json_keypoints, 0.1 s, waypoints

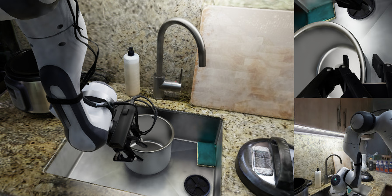R 507 -86 125, 28 -59 -76, -94 -1 -34, 45. Camera -55 -287 787, 77 25 -59, 31 -95 0
{"arm": {"points": [473.5, -14.7, 216.0, 537.3, -85.5, 136.3, 476.5, -85.9, 114.2]}}

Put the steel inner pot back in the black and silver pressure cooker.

{"arm": {"points": [474.0, -13.6, 214.3, 539.1, -84.2, 135.1, 477.7, -84.7, 112.3]}}
